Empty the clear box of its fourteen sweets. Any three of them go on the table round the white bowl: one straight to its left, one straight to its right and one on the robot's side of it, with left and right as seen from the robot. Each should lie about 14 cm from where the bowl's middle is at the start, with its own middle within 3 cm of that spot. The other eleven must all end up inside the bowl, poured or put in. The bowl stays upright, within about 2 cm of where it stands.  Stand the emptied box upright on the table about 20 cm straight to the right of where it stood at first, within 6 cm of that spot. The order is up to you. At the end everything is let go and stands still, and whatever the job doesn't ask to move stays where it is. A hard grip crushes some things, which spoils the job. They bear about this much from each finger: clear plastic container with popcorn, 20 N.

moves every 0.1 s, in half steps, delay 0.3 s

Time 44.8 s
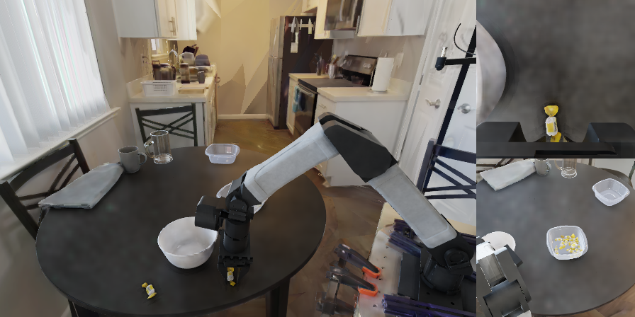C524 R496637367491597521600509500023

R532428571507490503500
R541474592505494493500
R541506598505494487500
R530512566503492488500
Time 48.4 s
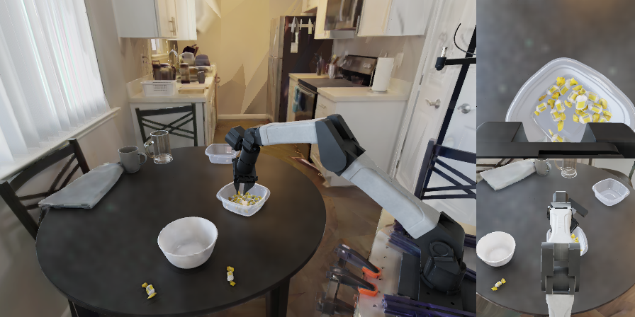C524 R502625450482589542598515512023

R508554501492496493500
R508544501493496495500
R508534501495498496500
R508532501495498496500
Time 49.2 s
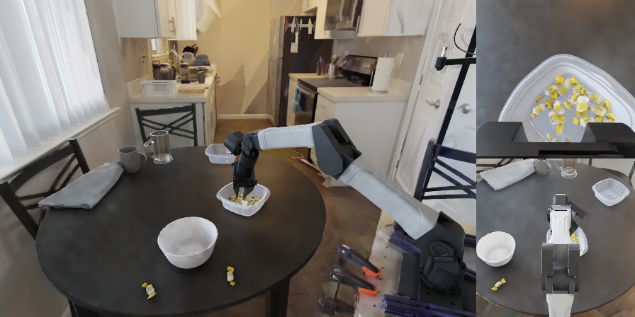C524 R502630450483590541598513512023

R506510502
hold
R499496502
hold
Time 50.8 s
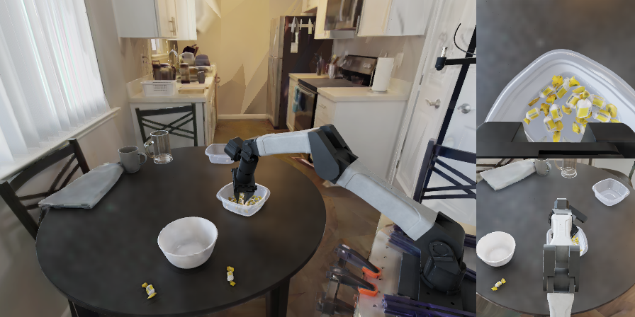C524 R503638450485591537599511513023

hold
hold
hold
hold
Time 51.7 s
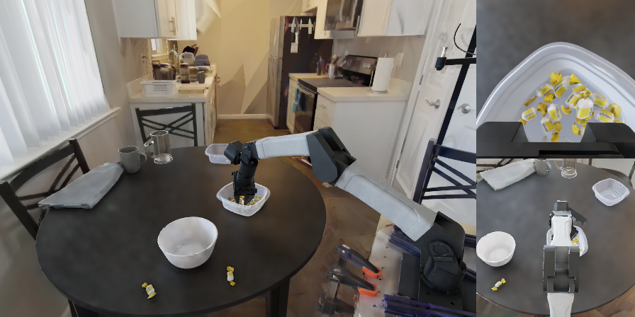C524 R503639450484592537599512513023

R500500500500500500495
R501500498500500500495
R500500500500500500495
R501500498500500500495
R500500500500500500495
R501500498500500500495
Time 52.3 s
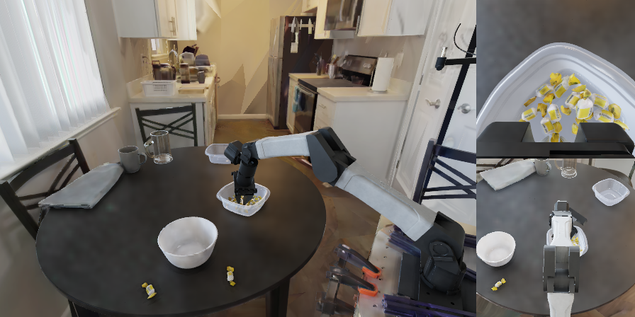C524 R503639450484592537599512513013

R501500498500500500495
R501500498500500500495
R501500498500500500495
R503500499500500500495
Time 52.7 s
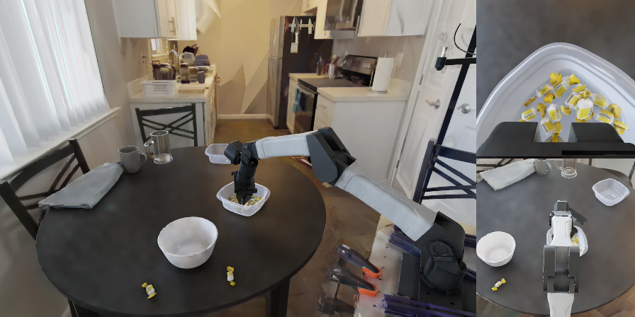C524 R503639450484592537599512513005

R503500499501500498495
R503500499501500498509
hold
hold
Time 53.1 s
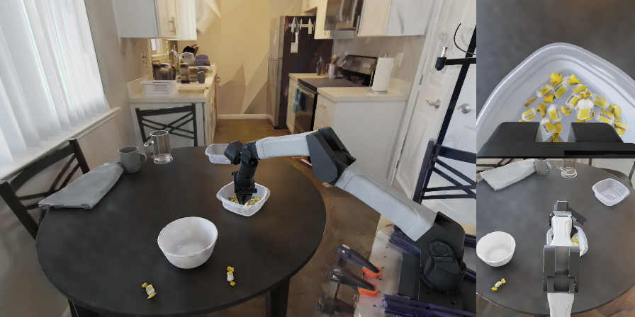C524 R503639450484591537598512513005

hold
hold
hold
R499486502502500501500
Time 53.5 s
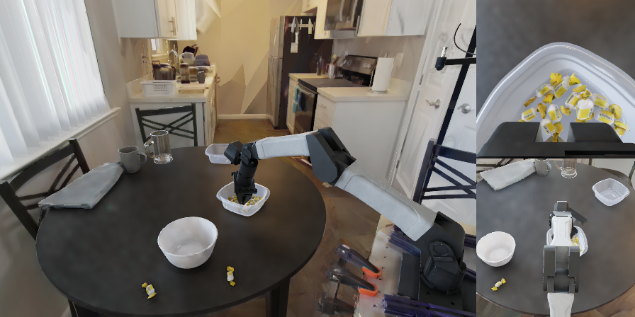C524 R503639450484591537598512513005

R496472505503500503500
R497438507509498506500
R496402511512496509500
R488368497515486510500
R479344483519478512500
R471364459518468509500
R460398437513462505500
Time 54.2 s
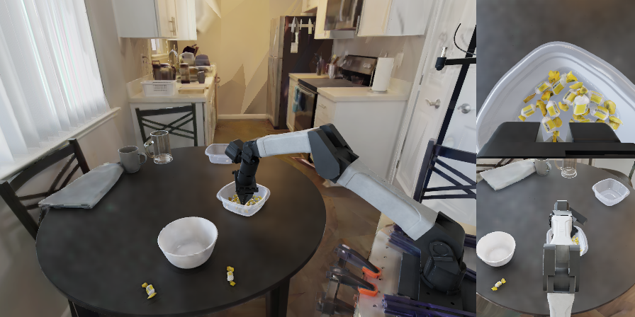C524 R504634449484591538598511514005

R460438428508462501500
R459470419503462497500
R461480420503460497500
R463474436504466500500
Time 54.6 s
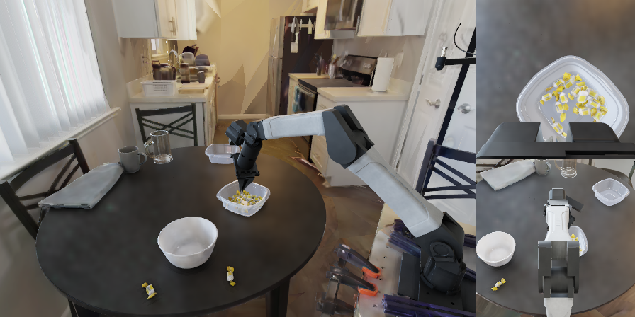C524 R501617442477588541595511530005

R460480439504466500500
R458490438503466499500
R461498441501468498500
R466520450499472497500
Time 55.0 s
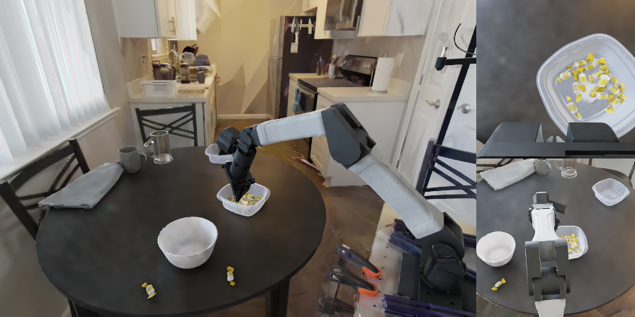C524 R497621429475590535588505547005

R472540461498476495500
R481556471494482493500
R486566475493484491500
R486566481494488493500
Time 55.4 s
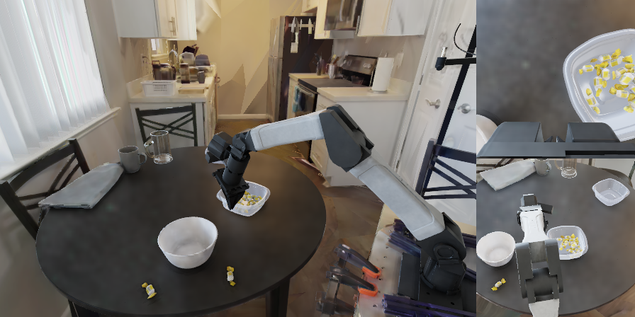C524 R493623422473591532581503558005

R482548486495492496500
R478532491497494501500
R475524492497494501500
R474518494499494504500
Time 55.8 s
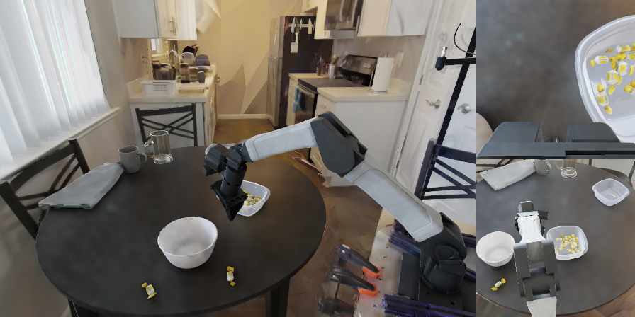C524 R494632419478593529579500561005

R474514496499494504500
R476514495499496504500
R475518497
R475518497
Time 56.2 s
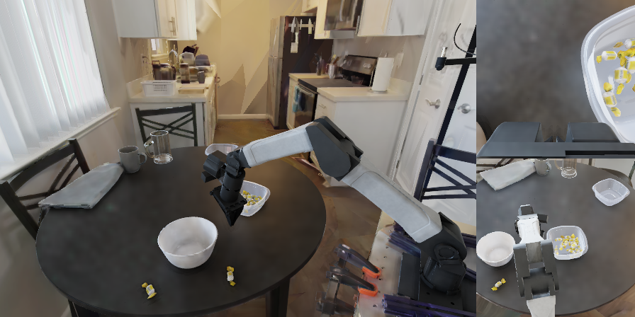C524 R495635419479594528579499562005

R474514496499496504500
R476508495499496504500
R476504495498496506500
R476500495498496506500
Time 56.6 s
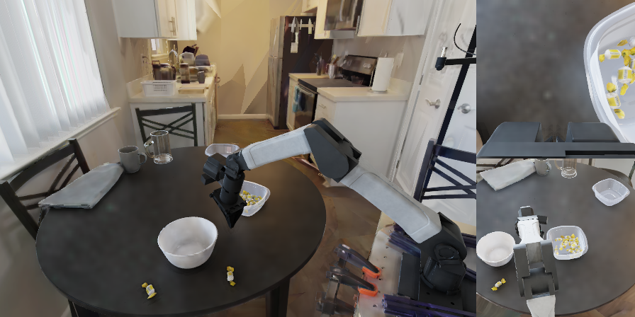C524 R494637419480594528579499562005

R478500496499496504500
R478500496
R483502495
R490502494
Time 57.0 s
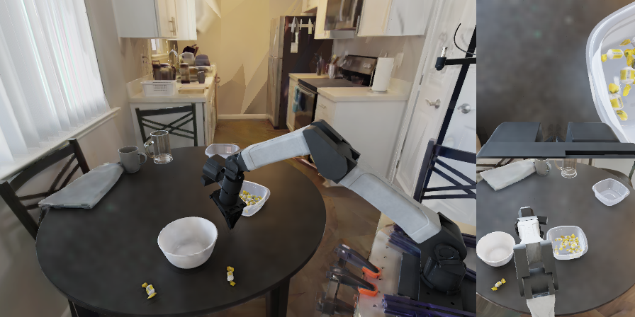C524 R493638419479594528579499562005

R497504497
hold
hold
hold
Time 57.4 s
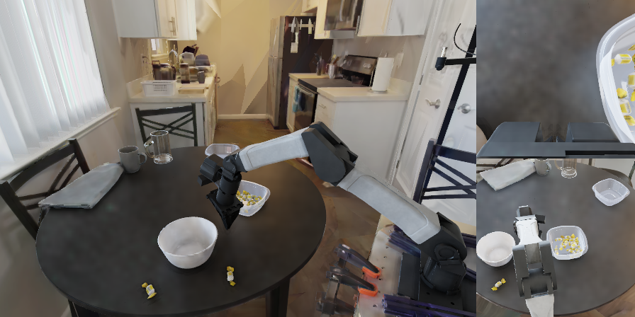C524 R491638418478594527577500563005

hold
R499492504501500503521
R496484505503500503521
R491446505505498510510
R488410504507496520500
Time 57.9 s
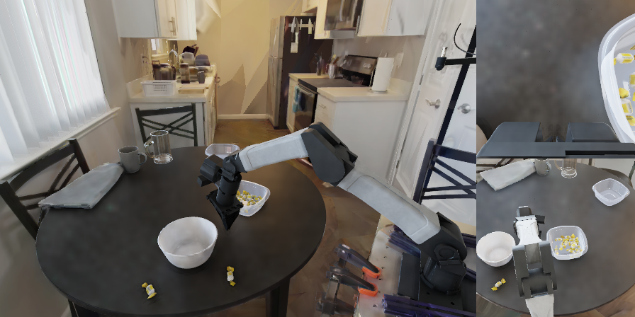C524 R491638418478594527577500563015

R501370498511490528500
R514334491512486535500
R528320500516484541500
R539330509517484543500
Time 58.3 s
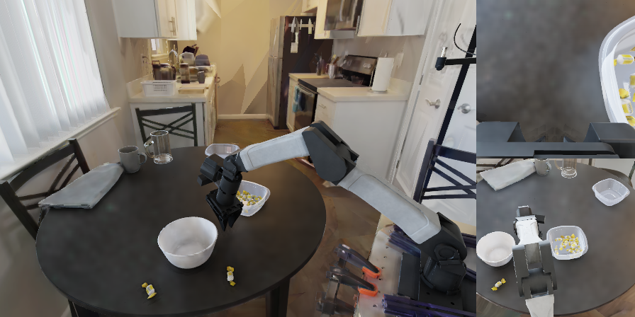C524 R491634417473592527576503565026

R559358541521488540500
R574384564522492537500
R574422574521496530514
R569448570517498522514
